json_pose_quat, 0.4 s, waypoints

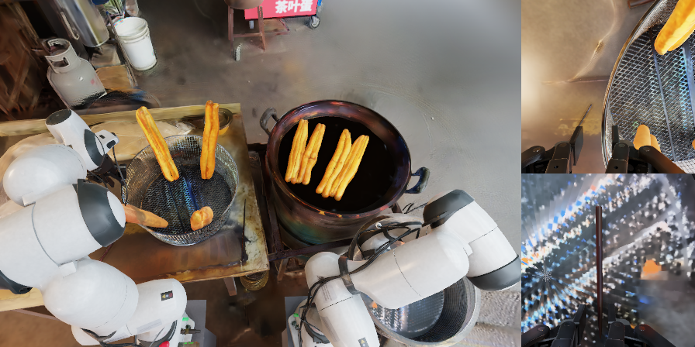R 140 -552 -101, 1 -1 -100, -59 81 -1, 27. L 455 445 219, 0 -7 -100, 13 -99 7, 35. Camera -116 -41 1182, 53 -3 -85, -3 -100 2
{"right": {"position": [0.140, -0.552, -0.101], "rotation": [0.001, -0.310, 0.951, -0.006], "gripper": 0.027}, "left": {"position": [0.455, 0.445, 0.219], "rotation": [0.033, 0.997, 0.064, -0.001], "gripper": 0.035}}

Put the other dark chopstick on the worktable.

{"right": {"position": [0.140, -0.559, -0.135], "rotation": [0.001, -0.319, 0.948, 0.002]}, "left": {"rotation": [0.033, 0.997, 0.064, 0.000]}}
